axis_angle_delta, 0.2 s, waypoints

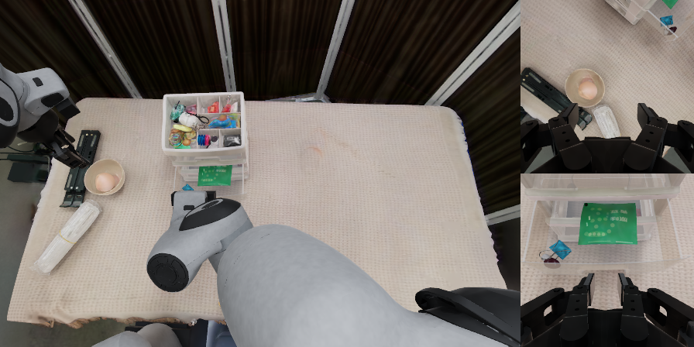R 366 130 120, 55 2 -84, 5 -100 0, 28. L 438 407 288, 0 0 -100, -74 -67 0, 68. Camera 176 -26 847, 37 3 -93, 4 -100 -1

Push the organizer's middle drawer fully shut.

right position: 4.6 0.3 -0.5; rotation: 0.16 -0.95 0.27 3.7; gripper: 2.8
left rotation: -0.42 0.58 0.70 0.2; gripper: 6.8
